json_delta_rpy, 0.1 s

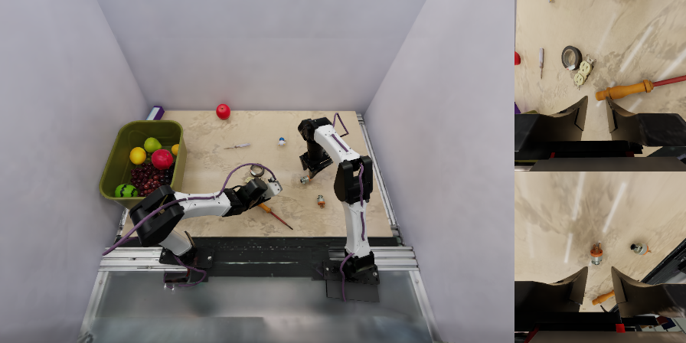R 384 -154 75, -6 -26 -96, -87 -46 17, 51. L 264 81 61, 65 -27 -71, -71 -56 -43, 33. Camera -163 31 953, 51 4 -86, 9 -100 1

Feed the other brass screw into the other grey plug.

{"right": {"position": {"x": -0.7, "y": -1.1, "z": -0.3}, "rotation": {"roll": -0.5, "pitch": 0.2, "yaw": -0.1}, "grip": 0.60}, "left": {"position": {"x": 0.3, "y": 11.0, "z": -0.6}, "rotation": {"roll": -2.0, "pitch": 0.6, "yaw": 3.4}, "grip": 0.33}}
